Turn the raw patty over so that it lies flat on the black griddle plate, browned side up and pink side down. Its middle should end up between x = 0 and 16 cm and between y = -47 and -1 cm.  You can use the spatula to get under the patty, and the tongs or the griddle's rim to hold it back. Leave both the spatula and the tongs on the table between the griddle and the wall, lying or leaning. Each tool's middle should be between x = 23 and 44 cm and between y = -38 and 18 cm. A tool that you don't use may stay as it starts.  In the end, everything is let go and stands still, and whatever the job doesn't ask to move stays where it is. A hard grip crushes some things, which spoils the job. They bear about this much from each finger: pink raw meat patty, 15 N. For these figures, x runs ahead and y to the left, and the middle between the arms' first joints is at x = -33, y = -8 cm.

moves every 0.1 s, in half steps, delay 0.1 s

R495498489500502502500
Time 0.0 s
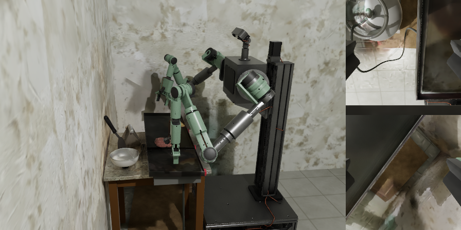C520 R480681809473596495430484569076e525665845 L504679585498600500491500600077e541656559

R496498481498504504500
R488494461493506507500
R480490444493510511500e486498482
R470484420490514517500e477498469
R464480406490514523500
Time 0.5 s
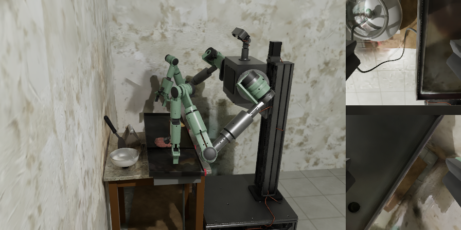C520 R474679797462592493438481576076e522666838 L504679585498600500491500600077e541656559

R455476389485518527500
R453476376485520527500
R451476374485520529500
R451474374485522529500e489508412
R451480374485520529500e495506413
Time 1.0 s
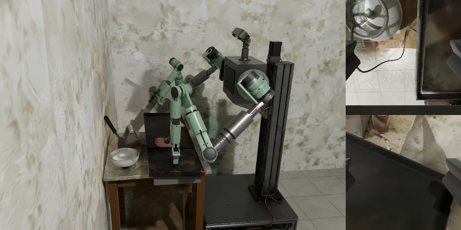C520 R458670761434574491464478590076e518669814 L504679585499600500492500600077e541656559

R449484376487520529500
R447492378487522529500
R444500379487520529500
R444508379485520527500
R440516381487520527500
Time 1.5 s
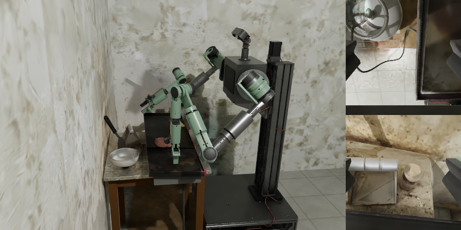C520 R442668728414552498488485598076e521669791 L504679585499600500492500600077e541656559

R441522377487520527500
R438524381487520527500
R445524390490518523500
R452522400492516521500
R462520420492514517500
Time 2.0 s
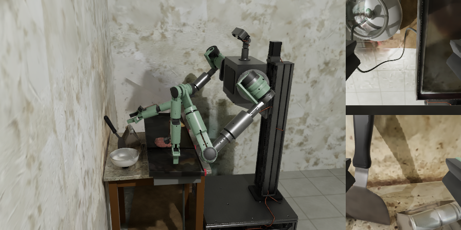C520 R427673699405529509508496600076e525664767 L504679585499600500492500600077e541656559

R471516435495512514500
R480514458497508508500
R491510473498504504500
R497510490
R502510500
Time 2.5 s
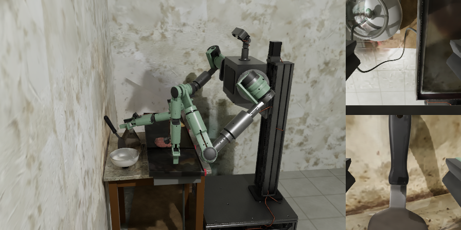C520 R422673690403523512513500599076e527656754 L504679585499600500492500600077e541656559

R504510502
R504510502
R502508502
R500504502
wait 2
R492504501500500498479
R484506502500500498479
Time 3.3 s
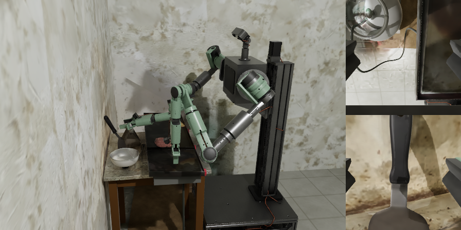C520 R422675690404524512513500599062e526655753 L504679585499600500492500600077e541656559

R465512504500500500484
R451518507
R447518508500502498500
R447518506
R461512504
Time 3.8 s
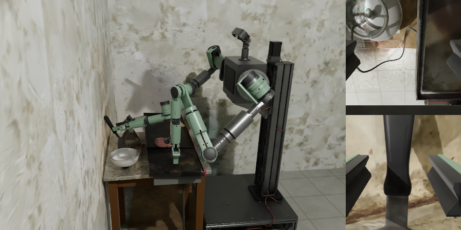C520 R410679692404525513514500599053e524651751 L504679585499600500492500600077e541656559

R476506503
R488502501500500500460
R498500500500500500460
R500500500500500500460
R500500500500500500469
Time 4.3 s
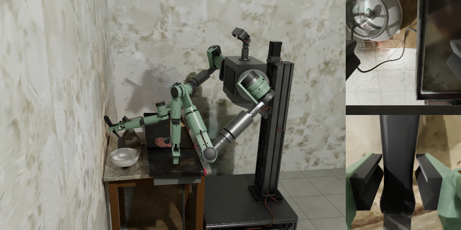C520 R407680692404525513514500599031e522648750 L504679585499600500492500600077e541656559

R500500498500500500469
R500500500500500500469
hold
hold
hold
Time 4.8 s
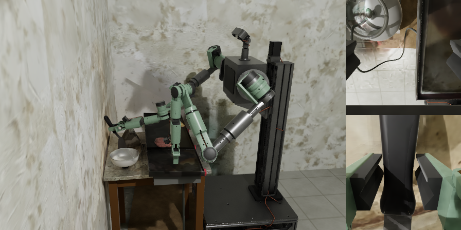C520 R407680692404525513514500599031e522649750 L504679585499600500492500600077e541656559

hold
R504490498
R508480499
R516458498500498498490
R520438498500496498490
R524418497498488496490
R529402493499480494490
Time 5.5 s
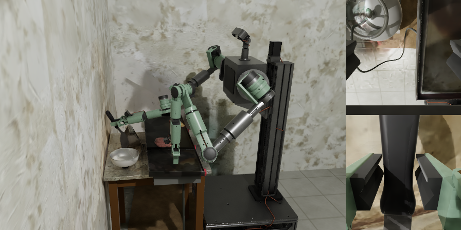C520 R413663690404528506506499600031e519651757 L504679585499600500492500600077e541656559

R530406483499468490490
R531414473501458488490e481518550
R538440460503450488490e485518551
R548466447507444487490
R559490440511438487490
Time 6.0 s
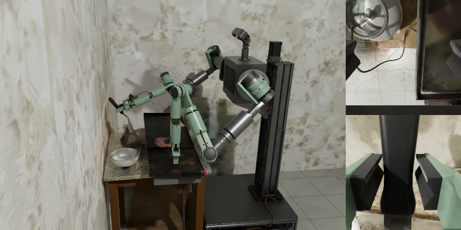C520 R424647679414539466461493592031e513654770 L504679585499600500492500600077e541656559

R567508435511434487490
R581514436514434485490e484500537
R589514441514434485490e488496519
R598514444511434487490
R606514451513434487490
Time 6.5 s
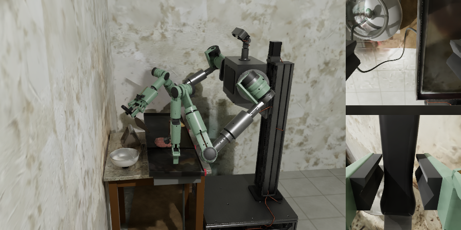C520 R445651664450554432416490554031e508653777 L504679585499600500492500600077e541656559

R599510462511442487490
R588508471509450489490e501484474
R562506482507466493490e511494469
R541504490505480494490
R519500496502490498490
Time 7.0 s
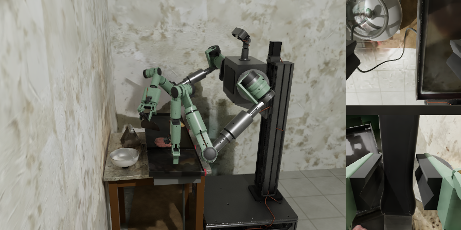C520 R464654658483563424402494516031e505649776 L504679585499600500492500600077e541656559

R504500498
hold
hold
R521504496502490500490
R541510490504482502490
R584520487510466503490
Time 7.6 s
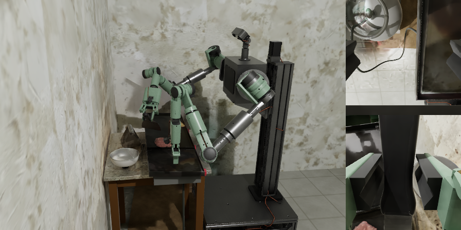C520 R469655657489564424401493509031e506648774 L504679585499600500492500600077e541656559

R620528487514450505490e518498464
R636534492515444508490e523502458
R645538499515442506490
R641540513515440506490
R639538521517440508490
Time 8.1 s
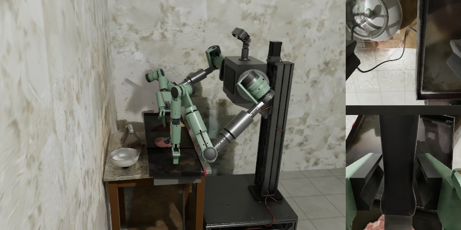C520 R505664656522575437411489456031e510647765 L504679585499600500492500600077e541656559

R634538530517440508490
R631538538517440508490e529498455
R622538549517442508490e533500455
R617538555515440506490
R602546565515440508490
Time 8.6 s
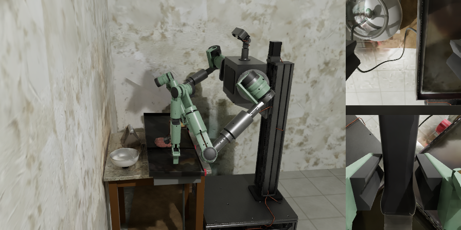C520 R541676669544586473456495410031e516647756 L504679585499600500492500600077e541656559

R591554576513440511490
R568566580509444513490
R548574577507448513490
R522568557505464511490e521530508
R502556536503478508490e517526510
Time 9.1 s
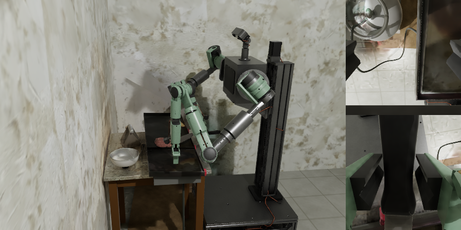C520 R554693687540592499500499400031e519650755 L504679585499600500492500600077e541656559

R476538516502490504490
R458522502502496502490
R442510496
R436502495
R440500496
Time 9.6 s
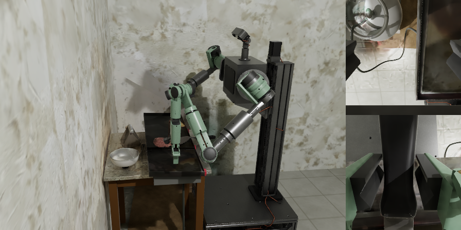C520 R542697688539592502505500400031e518649756 L504679585499600500492500600077e541656559

R446500496500498500490e492486495
R448500499e497488494
R450502499502498502490
R442502496
R436500495500500504490
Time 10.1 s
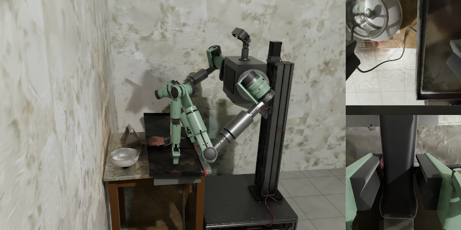C520 R527698687537593502507500400031e516645754 L504679585499600500492500600077e541656559

R436500495
R434502495500500504490
R448500497501500510490
R460496498501500514490
R489490493498504520490
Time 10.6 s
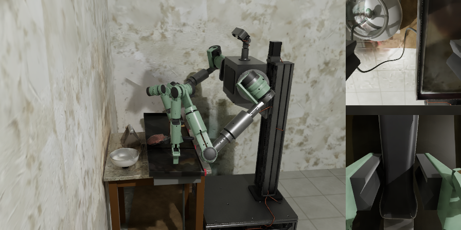C520 R513697686528596502506500400031e520644749 L504679585499600500492500600077e541656559

R509486491499510526490
R539494478498522518490
R560500468497534510490
R570504461498544502490
R575506456496552498490
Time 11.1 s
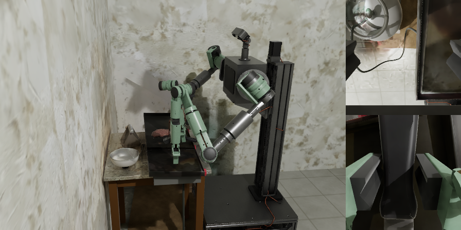C520 R523695679516599495479498402031e526649748 L504679585499600500492500600077e541656559

R567506455494552497490
R559508458496552496490
R546506467496550496490
R537506472496548498490
R526504483496534498490
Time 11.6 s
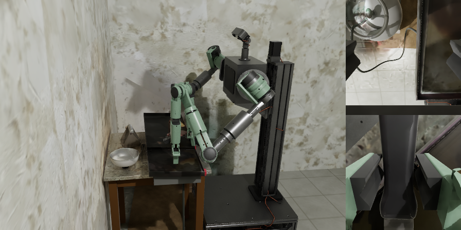C520 R537697668513598482433496426031e528653749 L504679585499600500492500600077e541656559

R513502491498520500490
R506502497500510500490
hold
hold
hold
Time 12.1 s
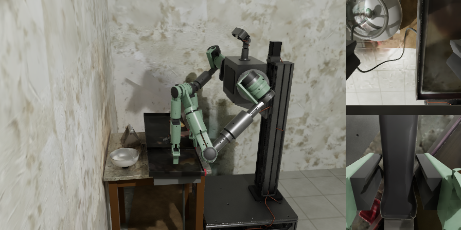C520 R540697667512597481427495432031e528655751 L504679585499600500492500600077e541656559

R498498500494498495490
R498498500491498491490
R494486501480500480490
R494472503469500471490
R486438517462500462490
R479408526458498457490e475532580
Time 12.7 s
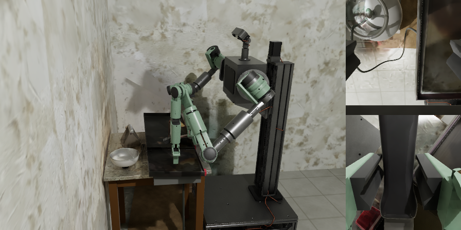C520 R539689668533585460428495431031e526661762 L504679585499600500492500600077e541656559

R461396544456498457490e471526585
R443392562456500457490
R430396577456500457490
R424404587458498459490
R416418592460500460490
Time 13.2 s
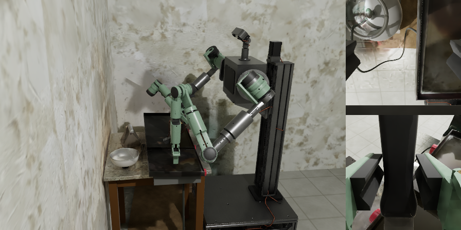C520 R522658687562538432428495431031e520666782 L504679585499600500492500600077e541656559

R414426593460500460490
R412444593460498460490
R412456593460498460490
R436474570473498471490
R459488544484500482490
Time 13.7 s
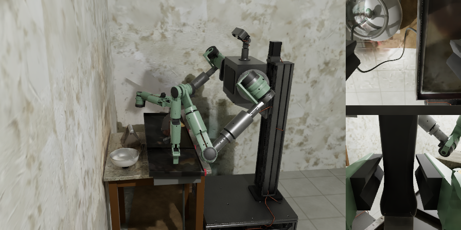C520 R502647709569493428427496431031e516666791 L504679585499600500492500600077e541656559

R480494520491500491490
R495498506
hold
hold
hold
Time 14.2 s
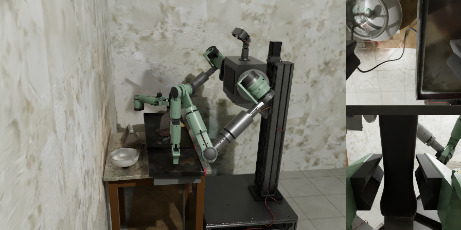C520 R499646710568490427426496432031e517667793 L504679585499600500492500600077e541656559

R491500493502508498490
R483498486502516498490
R465496474504534500490
R446498462506548499490
R430498454506560499490
R421498451508570497490
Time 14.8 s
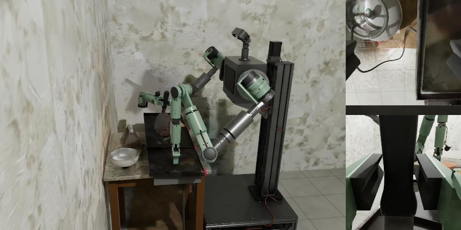C520 R488644702538493408408499462031e527674795 L504679585499600500492500600077e541656559

R416498453508572497490
R412500457508572497490
R410500460508572497490
R411498462508572499490
R409498464508572499490
